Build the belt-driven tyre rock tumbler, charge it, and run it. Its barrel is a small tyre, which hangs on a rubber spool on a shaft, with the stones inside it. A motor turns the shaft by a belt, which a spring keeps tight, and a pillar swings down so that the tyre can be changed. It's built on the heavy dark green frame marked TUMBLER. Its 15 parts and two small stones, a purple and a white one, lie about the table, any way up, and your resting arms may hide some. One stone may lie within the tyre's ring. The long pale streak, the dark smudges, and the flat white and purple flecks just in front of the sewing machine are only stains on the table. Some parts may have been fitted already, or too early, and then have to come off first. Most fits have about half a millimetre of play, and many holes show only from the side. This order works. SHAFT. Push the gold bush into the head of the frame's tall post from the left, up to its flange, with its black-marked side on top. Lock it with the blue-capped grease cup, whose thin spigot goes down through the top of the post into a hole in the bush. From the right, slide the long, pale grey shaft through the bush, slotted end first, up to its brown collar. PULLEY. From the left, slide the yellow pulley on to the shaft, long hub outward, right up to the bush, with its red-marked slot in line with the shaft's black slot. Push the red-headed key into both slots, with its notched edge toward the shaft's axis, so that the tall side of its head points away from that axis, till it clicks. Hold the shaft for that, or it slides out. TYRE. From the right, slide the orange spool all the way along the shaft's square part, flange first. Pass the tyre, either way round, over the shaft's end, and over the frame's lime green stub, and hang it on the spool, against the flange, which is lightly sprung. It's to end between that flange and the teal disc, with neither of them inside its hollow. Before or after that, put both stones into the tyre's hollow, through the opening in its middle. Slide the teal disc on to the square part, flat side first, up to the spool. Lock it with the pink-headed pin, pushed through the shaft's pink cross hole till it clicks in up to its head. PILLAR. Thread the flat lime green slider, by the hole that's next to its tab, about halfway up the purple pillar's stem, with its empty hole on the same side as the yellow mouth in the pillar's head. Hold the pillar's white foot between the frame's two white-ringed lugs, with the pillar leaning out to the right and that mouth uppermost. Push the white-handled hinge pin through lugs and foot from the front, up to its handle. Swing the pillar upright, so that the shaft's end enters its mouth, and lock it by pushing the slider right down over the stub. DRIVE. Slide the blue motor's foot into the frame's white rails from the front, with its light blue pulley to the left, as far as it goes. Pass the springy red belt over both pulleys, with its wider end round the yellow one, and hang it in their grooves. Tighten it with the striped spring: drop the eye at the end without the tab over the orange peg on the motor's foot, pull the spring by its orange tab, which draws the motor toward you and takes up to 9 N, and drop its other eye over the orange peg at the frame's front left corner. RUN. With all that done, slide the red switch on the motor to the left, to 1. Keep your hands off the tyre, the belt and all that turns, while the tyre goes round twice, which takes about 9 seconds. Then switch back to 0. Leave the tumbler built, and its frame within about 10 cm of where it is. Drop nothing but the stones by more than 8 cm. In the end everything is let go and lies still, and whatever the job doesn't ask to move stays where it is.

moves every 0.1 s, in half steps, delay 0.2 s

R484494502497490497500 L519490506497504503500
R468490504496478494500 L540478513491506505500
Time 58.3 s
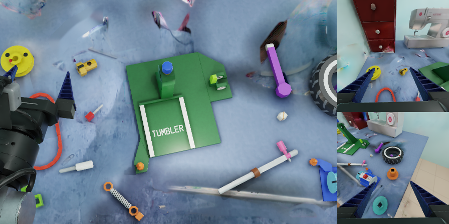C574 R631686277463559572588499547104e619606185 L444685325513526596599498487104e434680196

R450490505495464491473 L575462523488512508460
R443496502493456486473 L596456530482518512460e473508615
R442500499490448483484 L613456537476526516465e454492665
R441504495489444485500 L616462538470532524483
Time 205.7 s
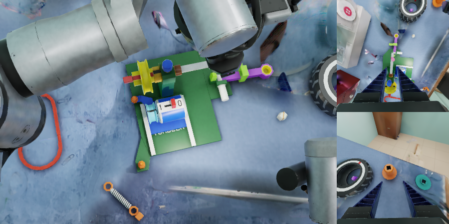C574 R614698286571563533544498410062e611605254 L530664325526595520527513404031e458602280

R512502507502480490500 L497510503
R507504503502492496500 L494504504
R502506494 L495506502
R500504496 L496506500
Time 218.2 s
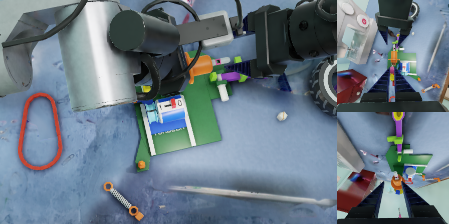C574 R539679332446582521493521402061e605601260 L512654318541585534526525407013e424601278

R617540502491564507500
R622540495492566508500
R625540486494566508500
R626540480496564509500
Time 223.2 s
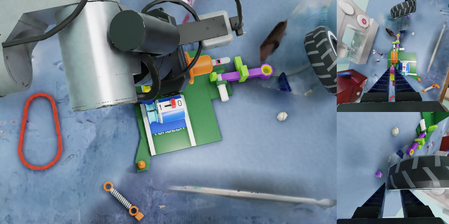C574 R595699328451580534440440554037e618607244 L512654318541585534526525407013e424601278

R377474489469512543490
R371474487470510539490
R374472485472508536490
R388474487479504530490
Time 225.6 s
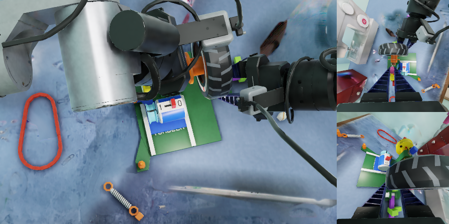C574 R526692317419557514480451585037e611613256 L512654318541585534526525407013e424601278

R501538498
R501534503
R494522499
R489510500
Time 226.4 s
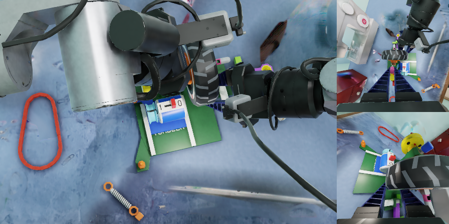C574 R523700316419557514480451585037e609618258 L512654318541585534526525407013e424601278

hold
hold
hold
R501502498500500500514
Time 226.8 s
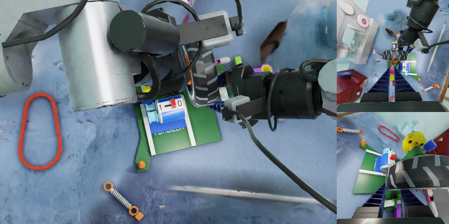C574 R523700316419557514480451585037e608618259 L512654318541585534526525407013e424601278

R501500498500500500514
R498500499500500500513
R500500500
hold
hold
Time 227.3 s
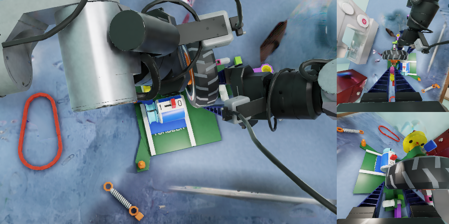C574 R523700316419557514480451585050e609618258 L512654318541585534526525407013e424601278

hold
R517488496
R534474493
R544464493
R543460490
R553466492504494495500
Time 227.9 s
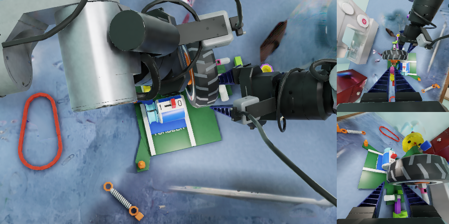C574 R529696315419557514480451585050e611615255 L512654318541585534526525407013e424601278

R560472493508490491500
R575498502516478478495
R585520504520466467495
R593530511522462464500
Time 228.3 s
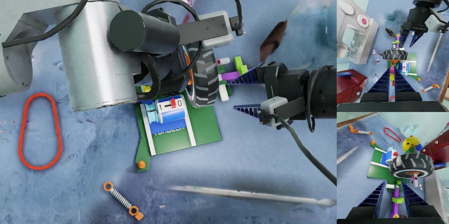C574 R541692313423563510468448579048e614610251 L512654318541585534526525407013e424601278

R591532515523460462500
R597530517519460460500
R599526518515458459500
R607518524514458458500
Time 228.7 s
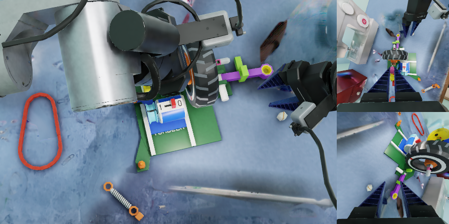C574 R560698314442581501433451555045e612608254 L512654318541585534526525407013e424601278

R609512525514458458500
R615506527510460456500
R616502528505460457500
R604498527505466463500
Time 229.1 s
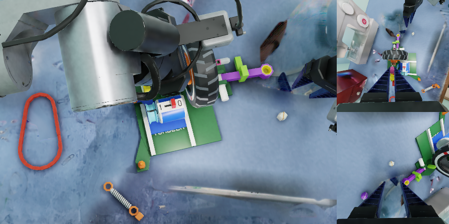C574 R583702319471596495407473525045e608607259 L512654318541585534526525407013e424601278

R592500524503474467500
R565506515501482477500
R544510510500488485500
R523506503499494491500
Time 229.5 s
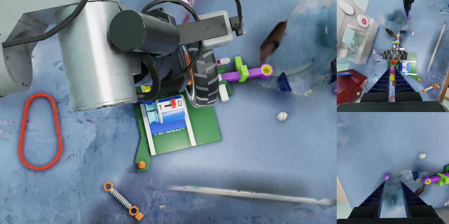C574 R601702324495600494400495504045e604606263 L512654318541585534526525407013e424601278

R507504499
hold
hold
hold
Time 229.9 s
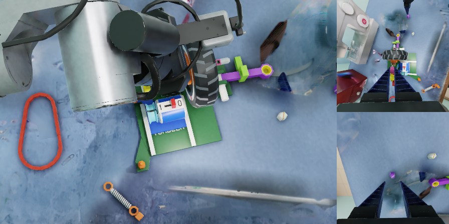C574 R604703324499600493400499502045e603608264 L512654318541585534526525407013e424601278

R503522497
R502544496
R502554494
R503548497
R503536497
R505528498
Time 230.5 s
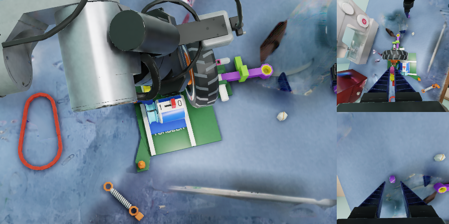C574 R604712324499600494400499501045e602611265 L512654318541585534526525407013e424601278

R503516499500500500460
R503506499500500500460
R499502497499500502469
R499500497499500502482
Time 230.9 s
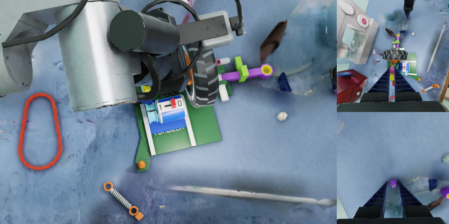C574 R604715324500600494400500501018e602614266 L512654318541585534526525407013e424601278

R501500498498500499482
R501500498498500499482
hold
hold
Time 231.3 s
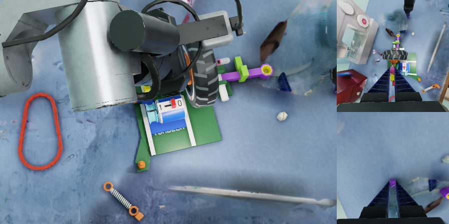C574 R604715324499600493400499501018e602614266 L512654318541585534526525407013e424601278

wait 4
R500478500
R500454500
R470452498497514512490
R439466489492528525490
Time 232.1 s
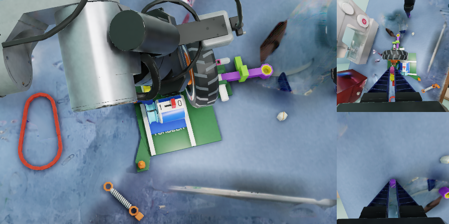C574 R605711323499600493400499501018e602613265 L512654318541585534526525407013e424601278

R417480486488540534490
R410488486484548537490
R406494486480548537490
R404494490479546539490
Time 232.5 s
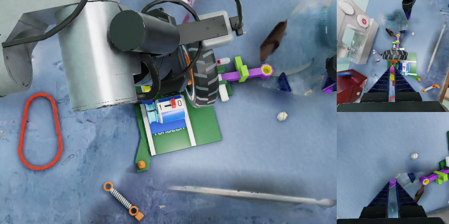C574 R588706320474596487407478530018e602612265 L512654318541585534526525407013e424601278

R409490494476546540490
R413488496475546539490
R414482503475544539490
R416478503472542540490
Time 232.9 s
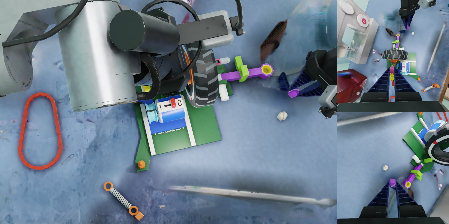C574 R568704319443581486433463564018e601618265 L512654318541585534526525407013e424601278

R422472510469540541490
R427470513469540541490
R433466519469538541490
R434464522467536542490
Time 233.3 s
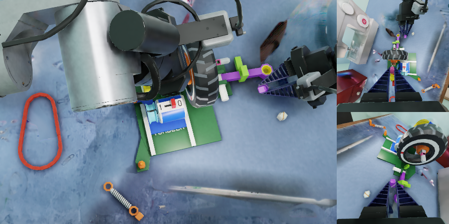C574 R551698320418557493468465588018e600626265 L512654318541585534526525407013e424601278

R442466525470532539490
R451472523475526533490
R457482519483518525490
R461488514489512517490
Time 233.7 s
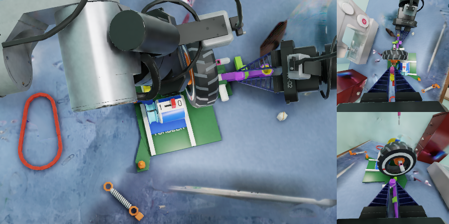C574 R539691325405531504498480598018e598632265 L512654318541585534526525407013e424601278

R479494508494506508490
R493496501e500510496
hold
R501496503
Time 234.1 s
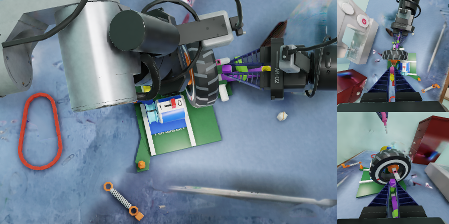C574 R534690326403524507504486599018e597635264 L512654318541585534526525407013e424601278

hold
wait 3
R480508502
R459516504
R445518503
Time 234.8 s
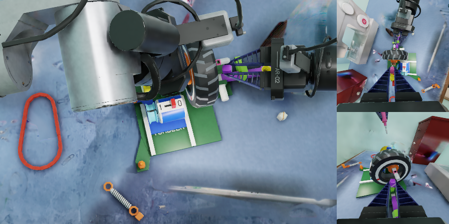C574 R533690327403524508505485599018e597637264 L512654318541585534526525407013e424601278

R445518503
R452516501
R459514500
R478508500
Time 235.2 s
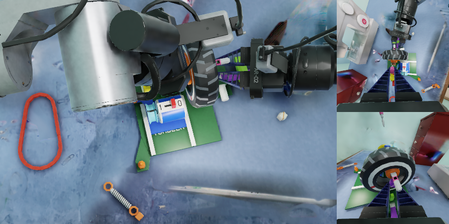C574 R523694328403523508504485599018e594638266 L512654318541585534526525407013e424601278

R491502496
hold
hold
hold
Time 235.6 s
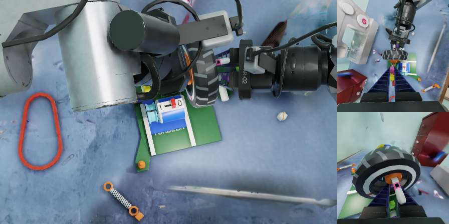C574 R520694328403523508504485599018e593639266 L512654318541585534526525407013e424601278

hold
R500502500498500499514
R500502500498500499507
R500500500500500500505
hold
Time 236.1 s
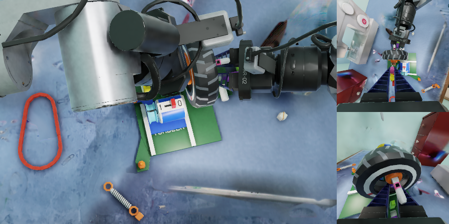C574 R520695328403524508504486599027e593639266 L512654318541585534526525407013e424601278

hold
hold
hold
R522492499
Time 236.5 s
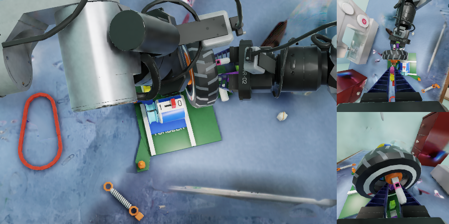C574 R520695328403524507504486599026e593639266 L512654318541585534526525407013e424601278

R545486497
R570480499
R577476498
R574488479506490485500
R566502458511478474500
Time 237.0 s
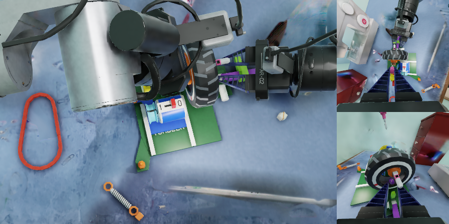C574 R531691326403524507503486599026e597635265 L512654318541585534526525407013e424601278

R549510445514468462519
R540522441517462455519
R539520449517458455512
R543520455517458455500
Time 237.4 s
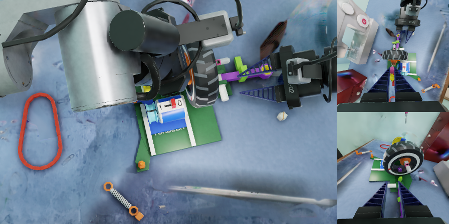C574 R544694316413549491478479595043e602626264 L512654318541585534526525407013e424601278

R553516468517458455500
R556514476517458455500
R562510487517458455500
R567506496517460455500
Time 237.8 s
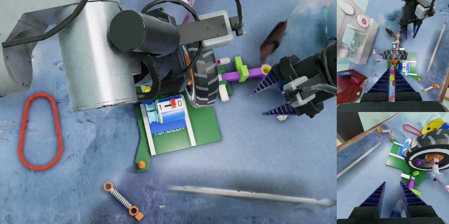C574 R555699309440576475444482581044e602615265 L512654318541585534526525407013e424601278

R561506504515464461500e481452514
R553508507512470466500e479460513
R541514506509478473500
R524518504505484483500
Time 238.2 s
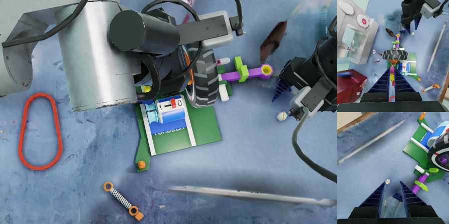C574 R568700309472592473421494561044e600607267 L512654318541585534526525407013e424601278

R511512500503492493500
hold
hold
hold
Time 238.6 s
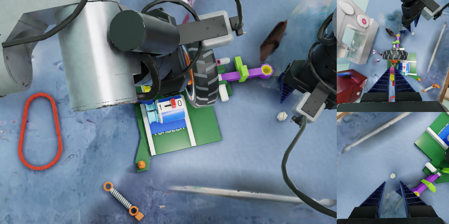C574 R571703309481595474417498556044e598605268 L512654318541585534526525407013e424601278

hold
R497522497
R493544491500502500500
R492552483
R493546486
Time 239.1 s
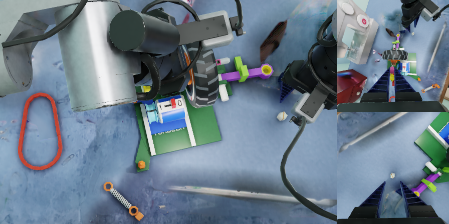C574 R571707309480595475417498556044e598607268 L512654318541585534526525407013e424601278

R494536489
R495528491
R497516497500500500460e491498507
R501506498500502500460e493494506
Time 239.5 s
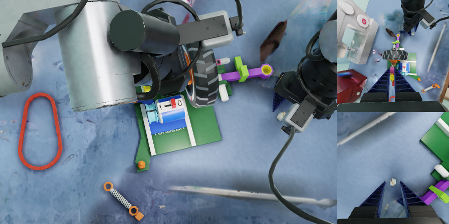C574 R569714307480595474417498556044e598610269 L512654318541585534526525407013e424601278

R502500501501500498469
R498500499498500499484
R500500500500500500484
R500500500500500500484
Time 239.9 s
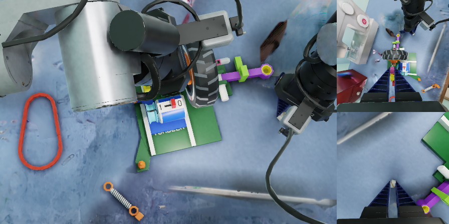C574 R570715307481595474418499557017e597609269 L512654318541585534526525407013e424601278

hold
hold
hold
hold
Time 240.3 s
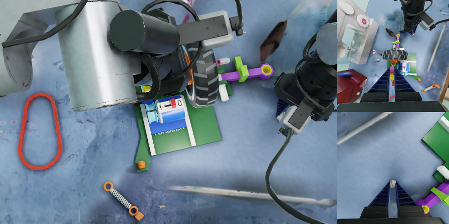C574 R569715307481595474418499557017e597608269 L512654318541585534526525407013e424601278

R500478500
R500456500
R481442503496512514490
R459440504492524529490
R451452512488534538490
R446464514486538544490
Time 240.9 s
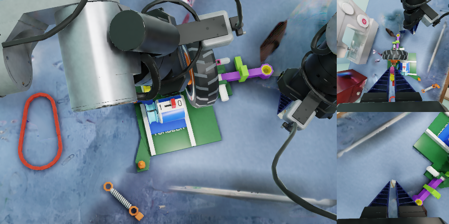C574 R565704307469591473423493564017e599607268 L512654318541585534526525407013e424601278

R448472521485542546490
R450474526484542548490
R451476534484542548490e498548499
R454476537485542546490e499552497
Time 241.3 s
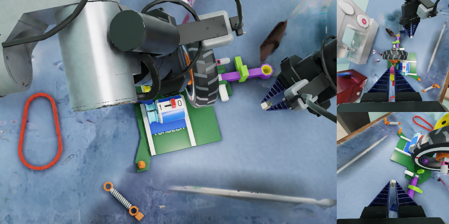C574 R553697311433571478450480584017e601614266 L512654318541585534526525407013e424601278

R459478541483540545490
R457476545482540547490
R459484546485536539490
R460488542488532534490
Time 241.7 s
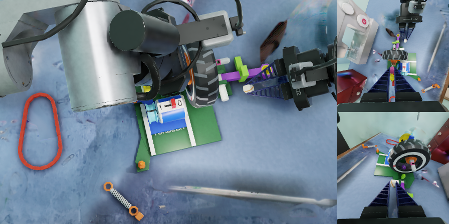C574 R543691319409542495485480597017e600625265 L512654318541585534526525407013e424601278

R462494534492522525490e495550485
R466496525495516517490
R482494516500510511490
R493498501
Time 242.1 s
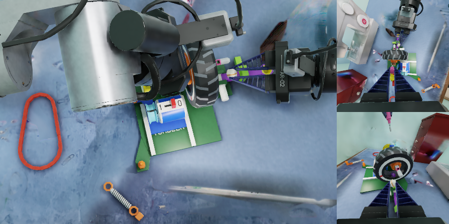C574 R535690326403525509505485599016e599634263 L512654318541585534526525407013e424601278

R497498501
R499498502
hold
hold
